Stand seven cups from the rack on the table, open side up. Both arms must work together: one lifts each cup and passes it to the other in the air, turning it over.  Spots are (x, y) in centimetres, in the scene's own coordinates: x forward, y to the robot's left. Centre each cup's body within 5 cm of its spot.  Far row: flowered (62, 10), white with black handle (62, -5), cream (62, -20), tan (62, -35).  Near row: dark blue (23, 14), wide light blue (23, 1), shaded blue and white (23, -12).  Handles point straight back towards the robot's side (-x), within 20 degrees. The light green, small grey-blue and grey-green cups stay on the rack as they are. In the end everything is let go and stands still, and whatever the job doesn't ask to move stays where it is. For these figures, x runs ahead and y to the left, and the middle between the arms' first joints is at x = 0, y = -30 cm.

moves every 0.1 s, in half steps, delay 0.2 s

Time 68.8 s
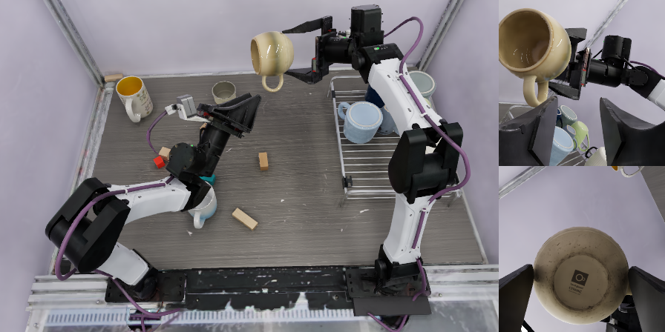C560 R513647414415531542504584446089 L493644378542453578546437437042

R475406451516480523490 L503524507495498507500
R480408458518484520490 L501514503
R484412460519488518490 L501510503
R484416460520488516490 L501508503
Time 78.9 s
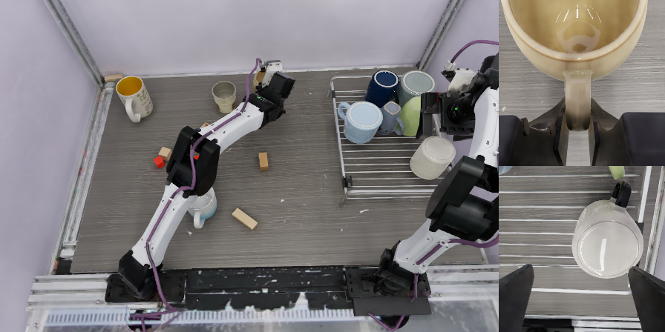C560 R607685375495591541600505500090 L504718430496559581600501504017

R542520480499512487500 L493494503
R541514479498512489500 L496496502
R536510479497512491500 L496496502
R535508478497514491500 L498494503
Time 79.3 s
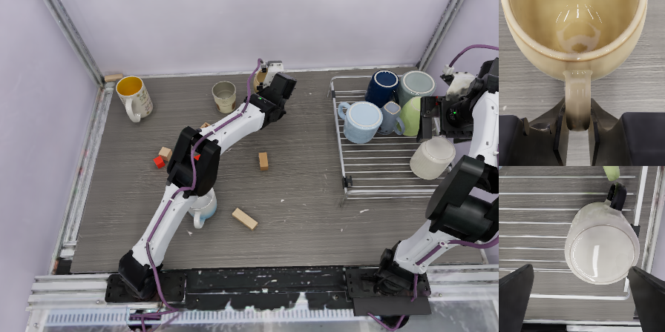C560 R608687375497591542600503501090 L503718430495559581600502505017

R533508476496514492500 L499492502
R531508475496514492500 L502490501
R530508474495514494500 L502490501
R525506478496512495500 L502490501
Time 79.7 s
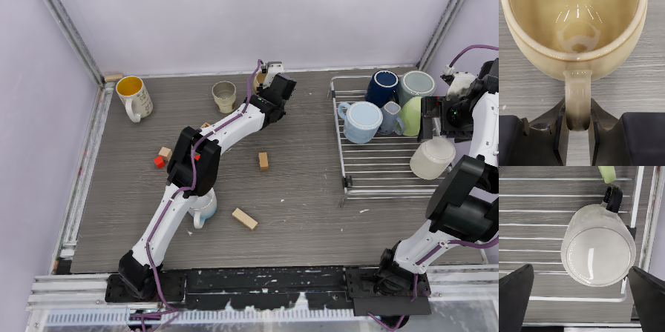C560 R609688375498591542600502500090 L503719430495559581600502505017

R516502487498508496500 L502490501
R506502495 L503490499
L503490499
L502490501
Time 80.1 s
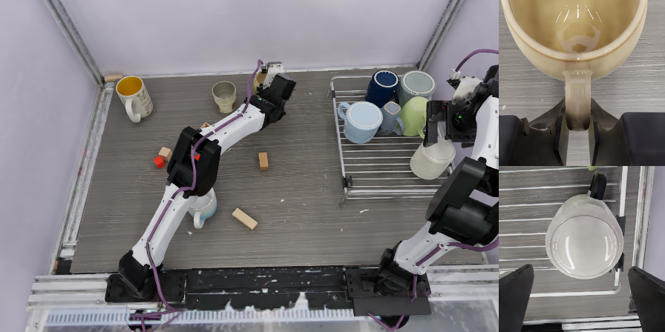C560 R613688372503591541600499496090 L503719430495559581600502505017

L502490501
L502490501
L503492499
L502494501
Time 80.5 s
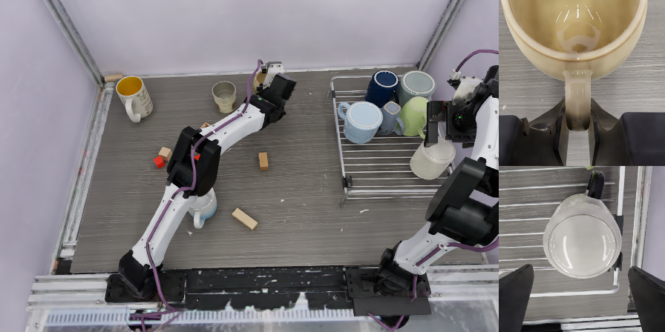C560 R613688372503591541600498496090 L503719430495559581600502505017

hold
hold
hold
hold
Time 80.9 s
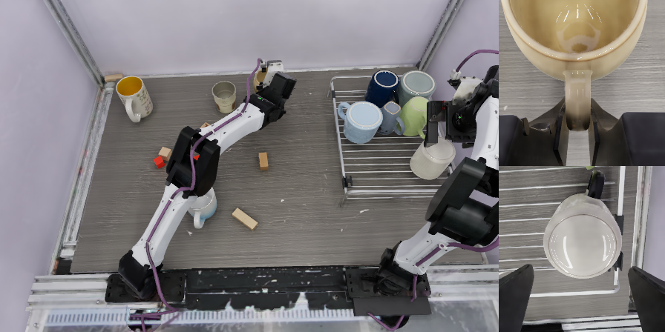C560 R613688372503591541600499495090 L503718430496558581600501505017

R502510504 L502508497
R503520507 L502512497
R505538511 L503522495
R504552515 L503532492
R504560519 L501538491
R504562522 L501540491
R503554524 L503530492
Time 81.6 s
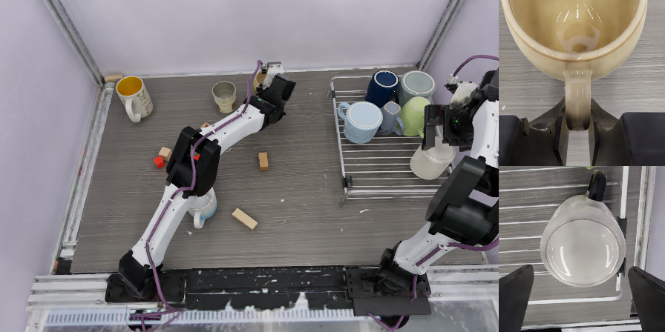C560 R613694372503591540600499495090 L503721429495559581600502505017

R504548522 L506522495
R504534519 L508516496
R503526517 L508514496
R501520513 L506512495
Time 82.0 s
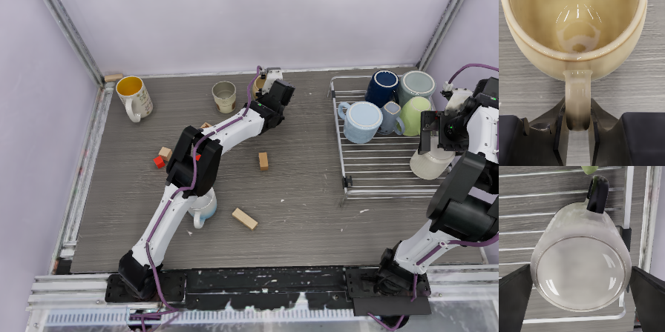C560 R614700374503591541600499494090 L502724429495559581600502505017

R499518509 L506514495
R500518507 L505512493
R500518507 L505512493
R499516504497498501460 L505512493502500501518
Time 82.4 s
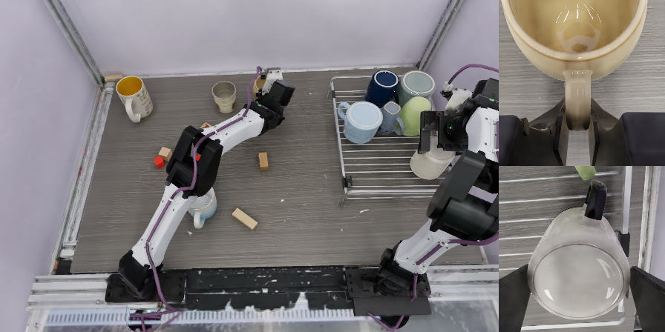C560 R614701375504591542600499494090 L503724429496558581600501505017

R499510502497498501460 L503510495502500501518
R499504502498498499460 L501504498502500501517
R499504502498498499460 L495512494
R499504502498498499460 L488530489490500508500
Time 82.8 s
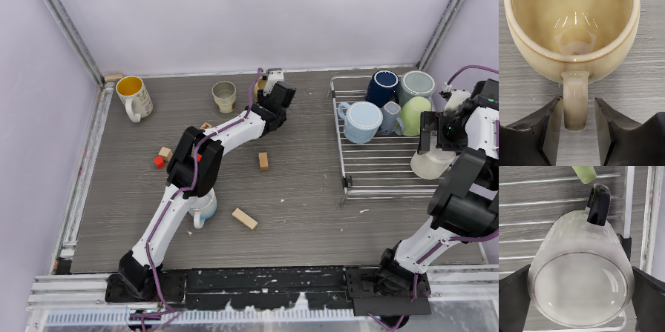C560 R614702375503591541600499494086 L505721430497554584600498505034

R500504500 L487538487489500509500
R499504502 L487538487489500509500
R495482497 L489524480490500508500
R493462493 L492510473491500506500
